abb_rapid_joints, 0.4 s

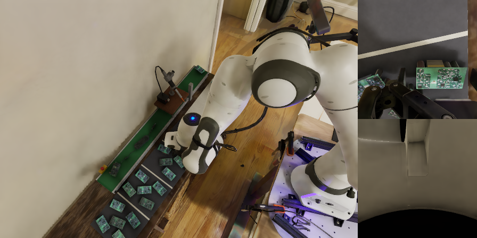R joints 0 50 13 -127 13 181 -77, 485 140 17, 4 17 -98, -95 31 1, 88. Camera 311 430 993, 27 -43 -86, -85 -53 0
MoveAbsJ [0.3,49.6,13.3,-126.8,13.3,181.5,-76.8], vmax, fine, tool0;
g_MoveTo 87.9;

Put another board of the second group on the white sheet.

MoveAbsJ [0.4,49.3,13.0,-127.3,12.9,181.8,-77.3], vmax, fine, tool0;
g_MoveTo 88.0;
